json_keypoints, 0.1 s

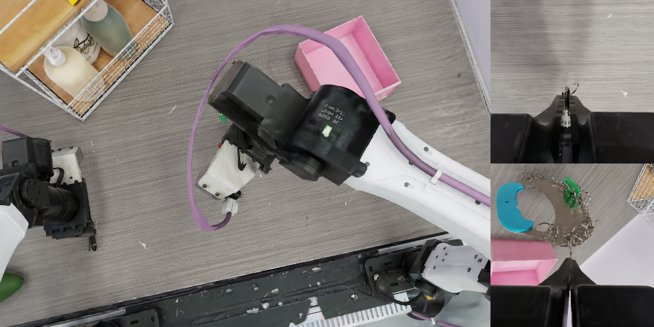R 319 -45 217, 34 27 -90, 63 64 43, 2. L 212 305 50, -1 0 -100, 0 -100 0, 4. Camera 141 5 764, 18 -4 -98, -22 -98 0
{"right": {"points": [278.3, -77.3, 325.3, 312.4, -52.3, 212.5, 326.1, -38.3, 221.8]}, "left": {"points": [213.8, 305.6, 169.5, 212.3, 293.7, 49.5, 212.3, 317.2, 49.5]}}

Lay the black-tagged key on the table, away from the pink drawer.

{"right": {"points": [278.5, -77.1, 325.5, 312.9, -51.8, 212.9, 325.6, -38.9, 221.4]}, "left": {"points": [213.6, 305.5, 169.8, 212.1, 295.3, 49.8, 212.2, 315.3, 49.8]}}
